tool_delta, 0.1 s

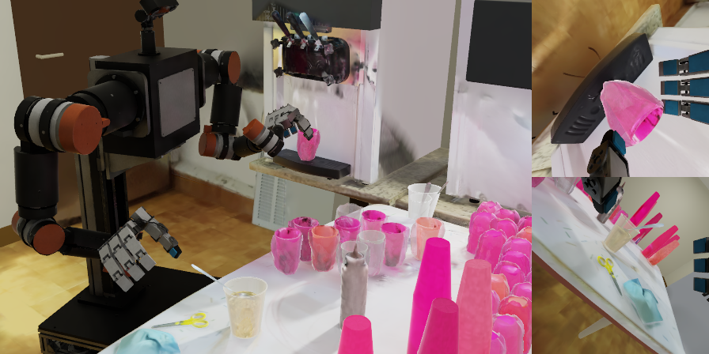R -255 724 1372, 74 62 -27, 35 -2 94, 141, tips -102 -34 150, -162 -199 128, -134 -218 125, -105 -237 123. L 144 661 2292, 52 82 23, -42 1 91, 78, tips -101 54 142, -120 149 144, -92 163 142, -60 173 138. Camera 862, 0 34 94, 100 0 0

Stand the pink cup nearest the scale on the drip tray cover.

Rt500500500i500500500m499499499r500500500 L499500489501499502539t499491503i482528497m483529497r484530500
